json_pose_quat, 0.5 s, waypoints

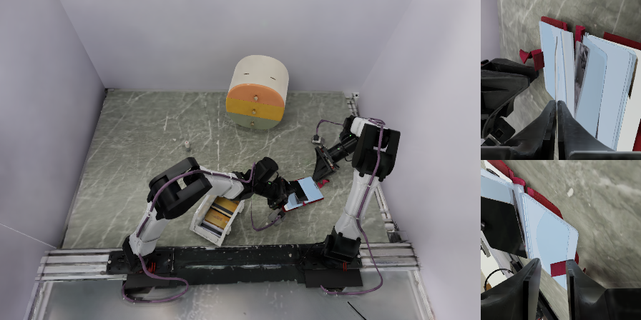R 291 -303 28, -26 74 -62, 22 -58 -79, 23. L 223 -203 50, -13 -87 -48, -18 50 -85, 1. Camera -175 35 938, 51 -5 -86, -3 -100 4
{"right": {"position": [0.291, -0.303, 0.028], "rotation": [0.431, -0.886, -0.156, 0.072], "gripper": 0.023}, "left": {"position": [0.223, -0.203, 0.050], "rotation": [0.102, 0.043, -0.859, 0.499], "gripper": 0.001}}

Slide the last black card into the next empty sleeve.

{"right": {"position": [0.290, -0.303, 0.019], "rotation": [0.433, -0.885, -0.154, 0.076], "gripper": 0.024}, "left": {"position": [0.224, -0.202, 0.047], "rotation": [0.097, 0.045, -0.860, 0.498], "gripper": 0.000}}
